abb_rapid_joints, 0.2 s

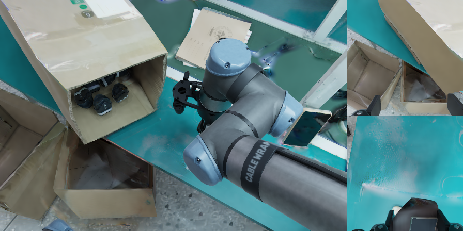R joints -51 -90 -127 -54 90 -33, 404 -143 88, 0 0 -100, 95 -30 0, 57. L joints -45 -52 -110 -86 71 42, 368 361 419, 48 2 -88, 0 -100 -2, 88. Camera 97 -16 756, 47 -5 -88, -6 -100 3
T_ROB_R: MoveAbsJ [-50.7,-89.7,-126.6,-53.7,90.1,-33.3], vmax, fine, tool0;
T_ROB_R: g_MoveTo 57.1;
T_ROB_L: MoveAbsJ [-44.8,-52.3,-110.2,-86.1,71.1,41.7], vmax, fine, tool0;
T_ROB_L: g_MoveTo 87.6;

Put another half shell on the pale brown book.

T_ROB_R: MoveAbsJ [-50.7,-86.4,-123.6,-59.9,90.1,-33.3], vmax, fine, tool0;
T_ROB_R: g_MoveTo 16.7;
